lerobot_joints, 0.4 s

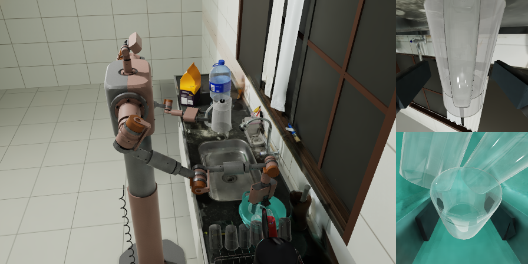R joints 147 -87 -78 -40 -14 103 54, 575 -398 156, -12 -6 -99, -90 -42 14, 52. L joints -67 -72 79 -85 -144 40 -52, 469 486 162, 94 -35 0, 35 94 -1, 78. Camera 111 -1550 1445, 12 82 -56, 99 -14 0
{"right_j1.pos": 147.3, "right_j2.pos": -87.3, "right_j3.pos": -77.6, "right_j4.pos": -39.8, "right_j5.pos": -13.9, "right_j6.pos": 102.8, "right_j7.pos": 53.8, "right_grip.pos": 66, "left_j1.pos": -67.2, "left_j2.pos": -72.3, "left_j3.pos": 78.8, "left_j4.pos": -84.9, "left_j5.pos": -143.7, "left_j6.pos": 40.3, "left_j7.pos": -52.1, "left_grip.pos": 99}

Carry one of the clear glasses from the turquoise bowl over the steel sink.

{"right_j1.pos": 147.4, "right_j2.pos": -87.3, "right_j3.pos": -77.8, "right_j4.pos": -42.6, "right_j5.pos": -13.8, "right_j6.pos": 105.5, "right_j7.pos": 53.3, "right_grip.pos": 59, "left_j1.pos": -64.3, "left_j2.pos": -72.4, "left_j3.pos": 77.0, "left_j4.pos": -86.3, "left_j5.pos": -144.0, "left_j6.pos": 41.7, "left_j7.pos": -51.2, "left_grip.pos": 99}
